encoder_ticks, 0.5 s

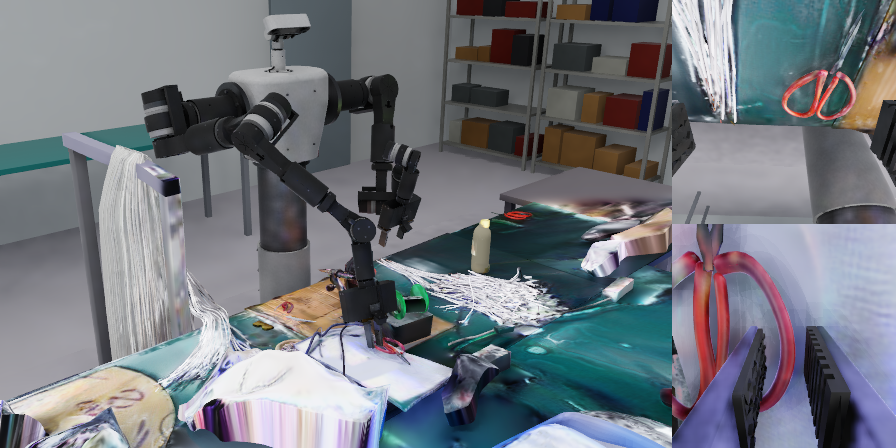R joints -163 -97 121 -64 122 43 66, 666 -228 64, 30 -8 -95, -18 -98 3, 18. L joints -105 -105 136 -112 -21 142 -67, 334 175 137, -29 -1 -96, 7 -100 -1, 80. Camera 1668 -1248 894, -70 62 -34, 66 75 0
197,940,3423,1326,3442,2541,2801,18,859,852,3591,769,1808,3664,1285,80

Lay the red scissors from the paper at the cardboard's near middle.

195,930,3403,1328,3465,2528,2790,18,859,852,3591,769,1808,3664,1285,80
